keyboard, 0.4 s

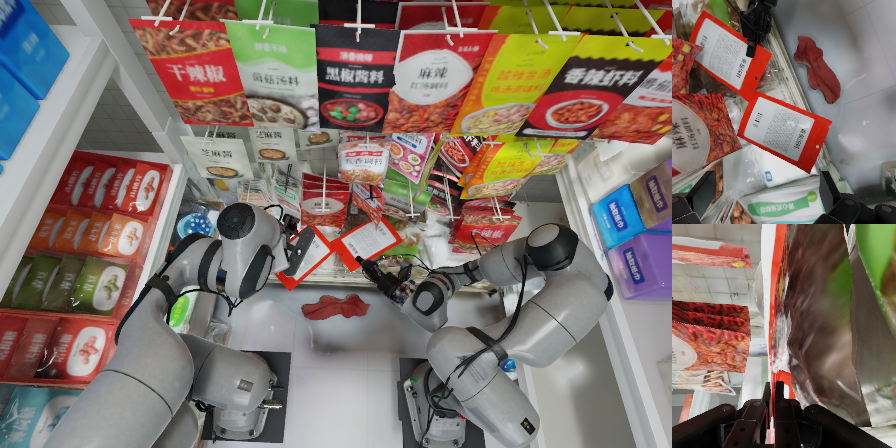R 97 1162 442, -70 14 70, 13 99 -7, 5. L -123 867 369, 14 95 27, -44 30 -85, 90. Camera 1277, 1 89 45, 100 -1 0

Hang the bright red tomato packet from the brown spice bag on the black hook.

R> d9 r3 s9 k1 j1 x5
